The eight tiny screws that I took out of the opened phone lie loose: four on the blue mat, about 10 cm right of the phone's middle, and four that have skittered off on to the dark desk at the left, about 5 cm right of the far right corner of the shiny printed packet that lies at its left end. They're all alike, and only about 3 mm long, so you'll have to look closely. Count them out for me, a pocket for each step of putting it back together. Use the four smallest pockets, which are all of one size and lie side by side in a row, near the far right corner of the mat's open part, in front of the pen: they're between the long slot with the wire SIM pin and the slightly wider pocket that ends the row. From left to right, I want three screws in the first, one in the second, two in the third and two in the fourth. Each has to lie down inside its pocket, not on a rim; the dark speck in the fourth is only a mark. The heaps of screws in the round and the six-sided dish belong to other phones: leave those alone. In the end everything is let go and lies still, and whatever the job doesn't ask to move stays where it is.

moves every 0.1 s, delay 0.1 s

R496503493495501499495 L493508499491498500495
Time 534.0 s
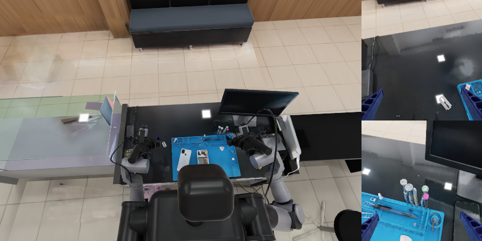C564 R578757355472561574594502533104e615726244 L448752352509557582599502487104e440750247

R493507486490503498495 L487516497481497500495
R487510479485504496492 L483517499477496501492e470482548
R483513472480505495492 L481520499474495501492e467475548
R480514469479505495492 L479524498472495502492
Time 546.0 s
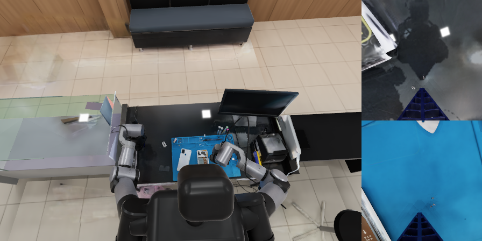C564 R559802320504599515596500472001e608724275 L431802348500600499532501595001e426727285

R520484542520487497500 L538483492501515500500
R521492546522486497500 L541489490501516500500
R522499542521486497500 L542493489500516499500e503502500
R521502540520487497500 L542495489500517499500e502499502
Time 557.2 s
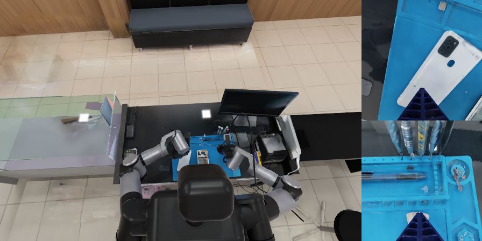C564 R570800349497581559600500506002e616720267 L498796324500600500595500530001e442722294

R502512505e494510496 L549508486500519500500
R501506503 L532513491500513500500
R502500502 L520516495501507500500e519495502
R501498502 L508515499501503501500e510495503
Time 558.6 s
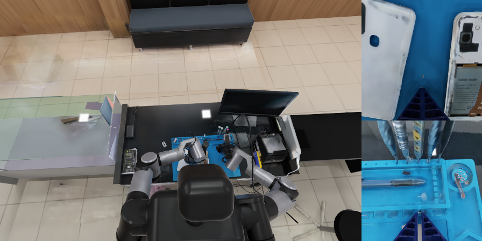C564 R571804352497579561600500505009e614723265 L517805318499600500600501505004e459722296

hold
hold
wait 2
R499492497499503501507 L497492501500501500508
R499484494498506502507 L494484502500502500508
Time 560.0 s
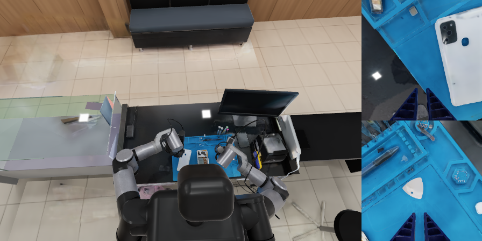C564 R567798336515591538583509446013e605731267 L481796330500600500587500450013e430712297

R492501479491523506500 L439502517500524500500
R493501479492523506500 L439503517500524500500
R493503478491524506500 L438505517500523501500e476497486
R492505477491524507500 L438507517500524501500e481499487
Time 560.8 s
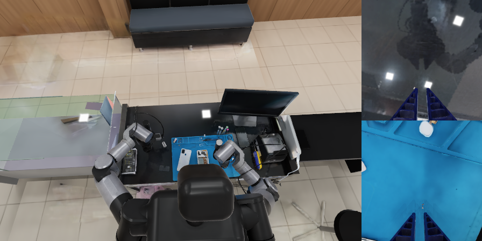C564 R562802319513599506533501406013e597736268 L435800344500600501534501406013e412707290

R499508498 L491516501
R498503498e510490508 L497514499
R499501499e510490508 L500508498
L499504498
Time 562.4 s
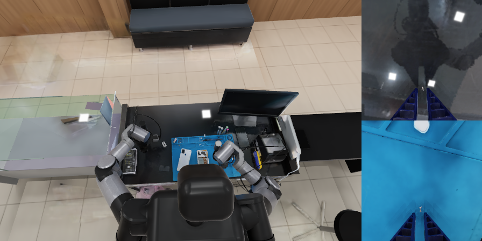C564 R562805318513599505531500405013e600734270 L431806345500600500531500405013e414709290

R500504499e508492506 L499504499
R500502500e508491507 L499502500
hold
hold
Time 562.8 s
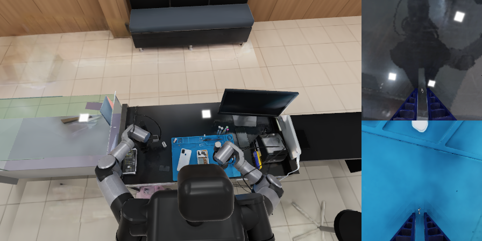C564 R562806318514599505531500405013e601732271 L431807345500600500531500405013e414709290

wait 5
R500500500500500500495 L500501499500500500495
R500500500500500500495 L500501499500500500495
R500500500500500500495 L500501499500500500495
R500500500500500500495 L499501499500500500495
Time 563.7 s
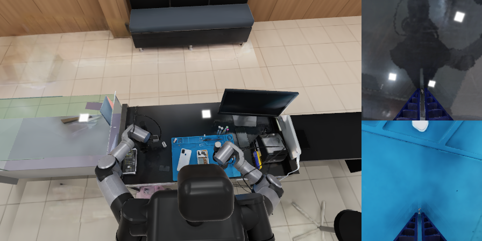C564 R562806318513599505531500405005e601732271 L431807345500600500531500405006e414709290

L499501499
L499501499
L499501499
L499501499
L499501499
L499501499
L499501499
L499501499
L499501499
L499501499
L499501499
L499501499
R501491501500499500500 L500492499
R501482502501497500500 L501483498
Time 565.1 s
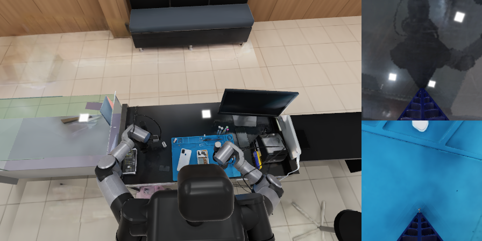C564 R562806318513599505531500405001e602732271 L431806345500600500531500405001e414709290

R502480513505487497500 L514477495500493500500
R503483520508478495500e513480515 L527476493501488500500
R504489522510475494500e514478514 L534482490501488500500
R504494521510474493500 L535488489500487500500
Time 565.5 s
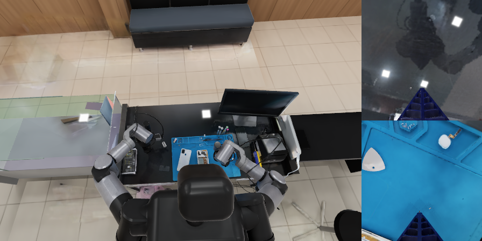C564 R563799324516597516552506414001e605727275 L438799342500600500543500410001e412706290

R503497519509475493500 L538492488500486499500
R503497520509475494500 L538494489501486499500
R503499521509475494500 L536495489500486500500
R504500520509475494500 L537496488500486500500e515513504
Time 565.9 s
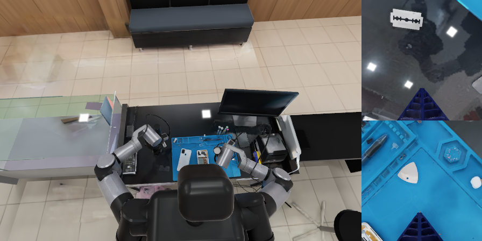C564 R565797333515592536580509441001e610721276 L453796336500600500562500422001e415708291

R504501520509475494500 L537496489501486500500e516514503
R504501520508476493500 L537498486500486499500
R504504519508476493500 L536498487500486500500
R505505521509476494500 L536499488500486500500
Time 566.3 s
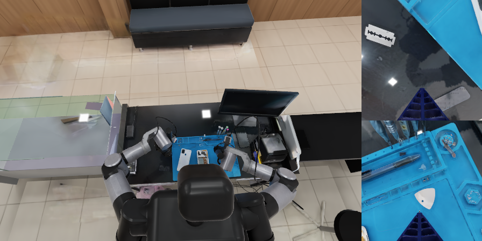C564 R566797342507585552597507476001e614717275 L469795331500600500579500438001e422713293

R506511518507480494500 L537499488500486500500
R505515517506484495500 L535499488500486500500
R503515511503491497500 L536499488500486500500
R503513505 L536500488500485500500
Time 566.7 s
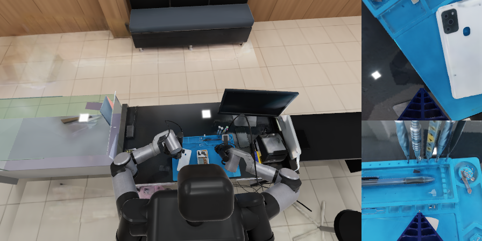C564 R567802350497579561600501504001e616715274 L484795326500600500590500457001e431717295

R498507502 L535501488500486500500
R498502501e498505497 L534501488500486500500
L535502488500485500500
L535503488500485500500
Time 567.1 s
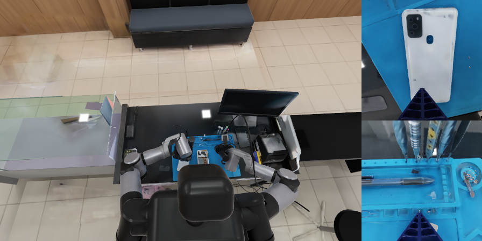C564 R567804351497579561600500505001e615716274 L499796320500600500598500479001e442721296

L534506488500486501500e528500503
L534508489500486501500e528498503
L525512493501490500500
L516516495501493500500
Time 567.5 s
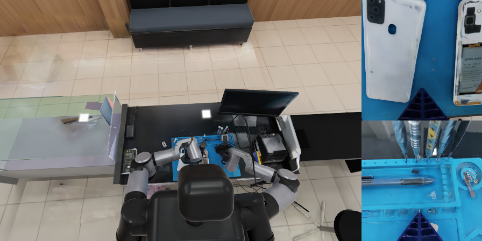C564 R567804351497579561600500505001e615717273 L514799316500600500600500500001e453722296

L507516497500496501500
L502513499
L499507501e500496503
L499502500e498495504
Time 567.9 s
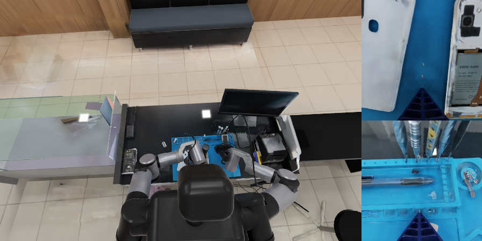C564 R567804351497579561600500505001e615717273 L517805314500600500600500504001e457724294

L498499503
hold
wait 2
R500500500500500500508 L500500501500499500508
R500500500500500500508 L500500501500499500508
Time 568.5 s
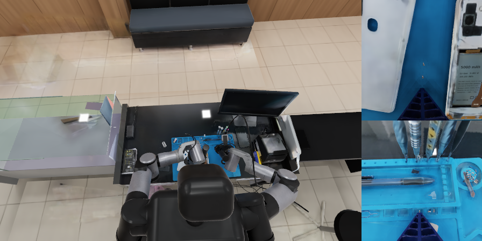C564 R567804351497579561600500505001e615717273 L517805314500600500600500504001e457723295

R500500500500500500506 L500500500500500499507
hold
hold
hold
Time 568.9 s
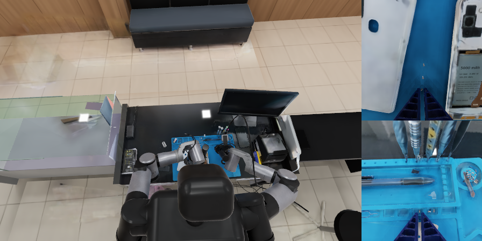C564 R567804351497579561600500505006e615716273 L517805315500600500600500505007e457723295

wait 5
R500492496498497499507 L497492501500500500506
R499484492496494498507 L495483502500500500506
R497484484491486495500 L479482509
R495490474486480493500 L465485514
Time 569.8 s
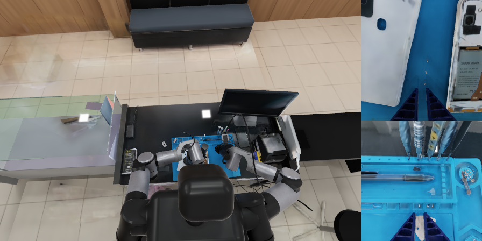C564 R567801348495583556599498513013e617712275 L514801315501600500600499505013e453722296

R496493473485478492500 L449490518
R495496473485478492500 L443493519
R496498472486479492500 L440496520
R497499472486479492500 L441497520
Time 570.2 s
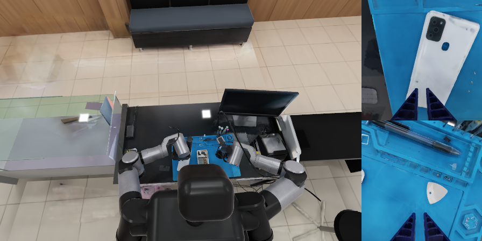C564 R565799335490594533589493545013e618703281 L493797323500600500600500504013e436718296

R497501471485478492500 L440499520
R496502473485479492500 L439500521
R497506476486482492500 L439501521
R497510479488484493500 L439502521
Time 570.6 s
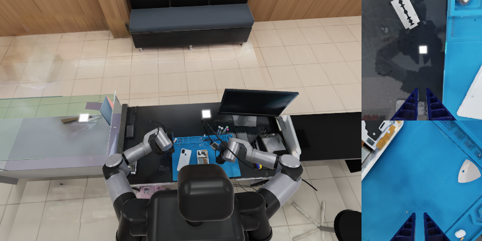C564 R564800323495599509569497572013e614702287 L467797331501600500600499503013e420713292

R499512488493491496500e490513505 L439504520
R500513496498497499500e495512499 L438505521
R501508499 L446507518e493502494
R500502499 L454509515e499505496
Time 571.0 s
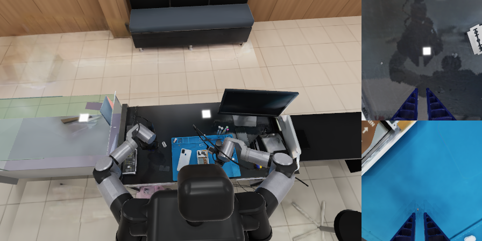C564 R563805319500600500560500580013e610706290 L442798340501600501600499503013e413710288

L469513509
L480515507
L492514502
L497513500
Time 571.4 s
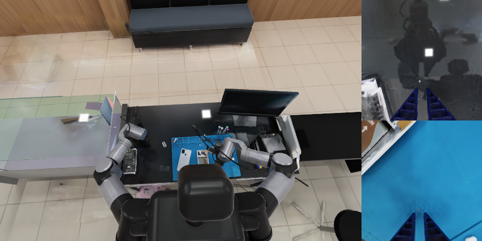C564 R563805319500600500560500580013e610706290 L430803344500600501600500504013e413712288

L500508499
L500503499
hold
hold
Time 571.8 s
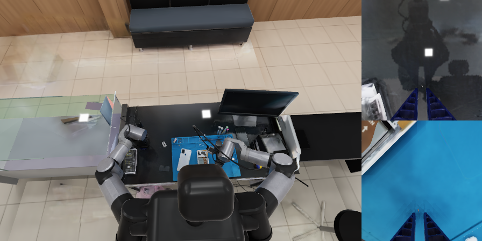C564 R563805319500600500560500580013e610706290 L430806344500600500600500505013e414713288

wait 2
R499502499 L500502499
R498503499 L500503498
R498504499 L500504498
R499504500 L501504499
R500503500 L500502500
hold
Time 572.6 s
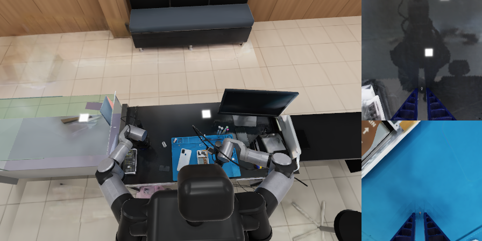C564 R563806318500600500560500580013e609706290 L430807344500600500600500505013e415713288

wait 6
R500501500
hold
hold
hold
hold
R500501500500500500495 L500501499500499500495
R500501500500500500495 L500501499500499500495
R501501500500500500495 L500501499499500500495
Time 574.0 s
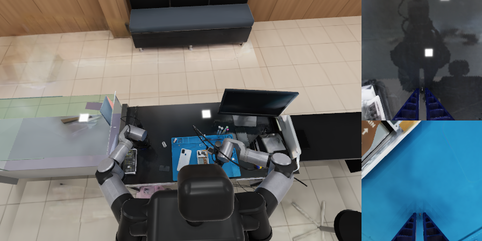C564 R563806318500600500560500580009e609707290 L430807344500600501600500505008e415713288

R501499499500500500495 L500501499499500500495
hold
hold
hold
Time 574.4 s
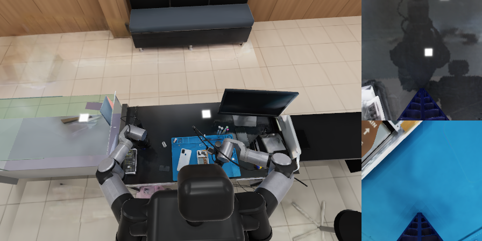C564 R563806318499600501560500580001e609707290 L430807344501600500600499505001e415713288

hold
L500501499500500501506
hold
hold
hold
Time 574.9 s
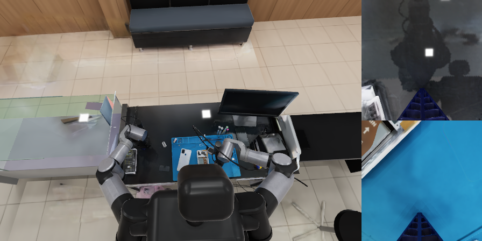C564 R563806318499600500560500580001e609706290 L430807344500600500600500505001e415713288

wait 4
R500491501 L501492498
R500483502501502500500 L502482498
R500480516508510504500 L518476493
R500481523512516507500 L535474488
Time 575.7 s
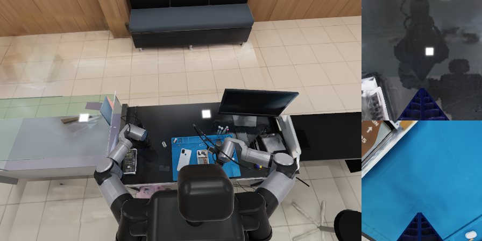C564 R563802319499600502564499577001e611704289 L431803343499600500600501506001e413712288

R502488526514518507500 L552481481
R501494526515519508500 L558488478
R502497524514519508500 L564493475
R502498525514519508500 L563494476e522517506
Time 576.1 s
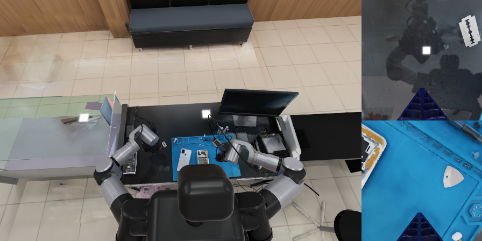C564 R564797330492597524583493555001e617702283 L452796334499600500600501507001e414713288

R501499526515519508500 L563497475e527518507
R502501525514519508500 L564498474
R500504525514519508500 L562499475
R501505526514520508500e494531483 L562500476
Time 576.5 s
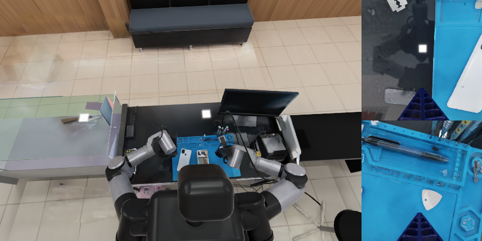C564 R566797342492588548596494527001e619706277 L479795324500600500600500506001e426719291

R501511521511515506500e491530486 L561502476
R502515518508512504500 L560503476
R501514511504506503500 L553507479
R500511506 L545510482e538499505
